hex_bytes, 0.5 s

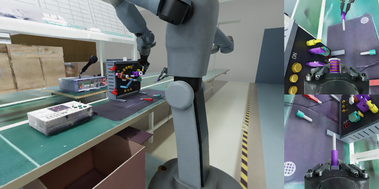R 157 194 1370, -71 70 -9, -67 -63 40, 18. L 3 109 1144, -7 77 64, 75 46 -47, 26. Camera 309, 0 24 97, 100 0 0

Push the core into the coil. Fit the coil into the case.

8D698986A4E8806654FFF99D5F78D0985825946FFF
